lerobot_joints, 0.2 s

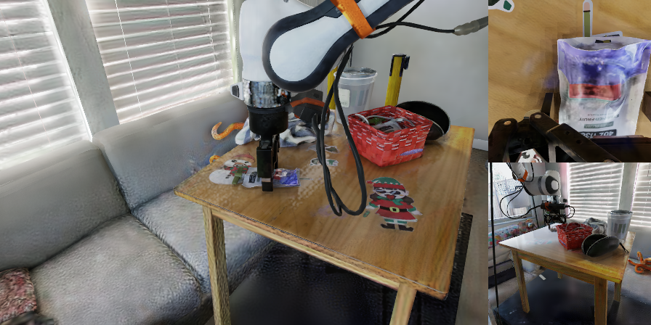R joints 3 16 20 -111 -7 127 -14, 567 225 3, -1 0 -100, -65 76 1, 87. Camera 140 595 348, 72 -51 -47, -61 -79 -7
{"j1.pos": 2.5, "j2.pos": 16.4, "j3.pos": 20.3, "j4.pos": -110.6, "j5.pos": -6.7, "j6.pos": 126.8, "j7.pos": -14.1, "grip.pos": 100}

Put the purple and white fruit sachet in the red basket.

{"j1.pos": 2.6, "j2.pos": 15.4, "j3.pos": 20.2, "j4.pos": -111.6, "j5.pos": -6.9, "j6.pos": 127.2, "j7.pos": -13.2, "grip.pos": 100}
